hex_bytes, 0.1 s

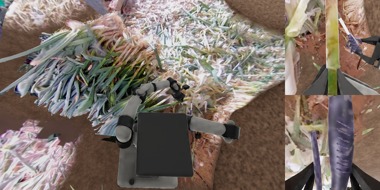R 429 1288 395, -5 91 41, -99 2 -16, 47. L 322 1144 545, 49 85 -20, 47 -45 -76, 11. Camera 1558, 0 89 46, 100 0 0

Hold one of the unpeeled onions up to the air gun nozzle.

8B078392081188A80DF9C800800800800800800E88
